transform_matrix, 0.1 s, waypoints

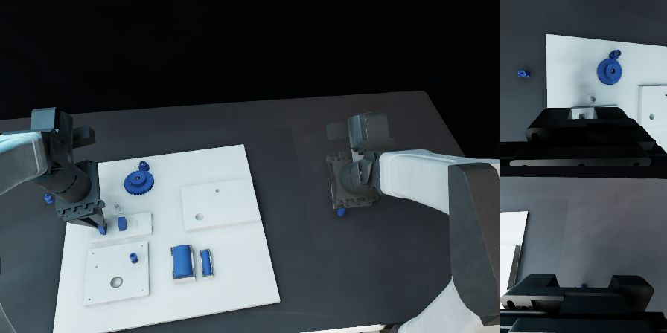R 329 -256 36, 56 -1 -83, -2 -100 0, 31. L 349 218 40, 30 -13 -95, 4 -99 15, 7. Camera -115 0 707, 64 -10 -76, -15 -99 0
right matrix: 0.827 -0.021 0.561 0.329 -0.020 -1.000 -0.009 -0.256 0.561 -0.004 -0.828 0.036; gripper: 0.031
left matrix: 0.954 0.044 0.297 0.349 0.087 -0.987 -0.133 0.218 0.288 0.152 -0.946 0.040; gripper: 0.007

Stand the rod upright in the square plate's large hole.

right matrix: 0.824 -0.019 0.566 0.329 -0.018 -1.000 -0.007 -0.256 0.566 -0.004 -0.824 0.037; gripper: 0.000
left matrix: 0.952 0.043 0.303 0.352 0.088 -0.987 -0.135 0.218 0.293 0.155 -0.943 0.040; gripper: 0.000
